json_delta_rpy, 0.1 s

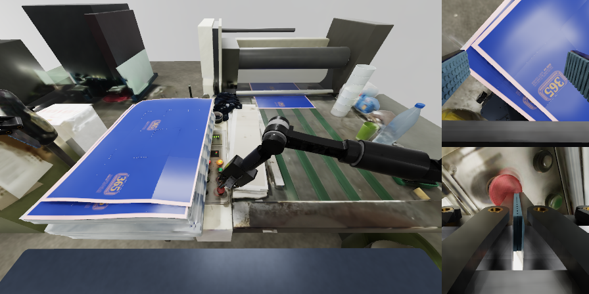R 463 -1 64, 21 38 -90, 42 80 43, 0. L 353 498 377, 29 1 -96, 65 -74 19, 84. Base. Camera 110 1 647, 71 0 -70, 0 -100 -1

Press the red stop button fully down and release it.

{"right": {"position": {"x": -0.1, "y": 0.0, "z": -0.7}}}
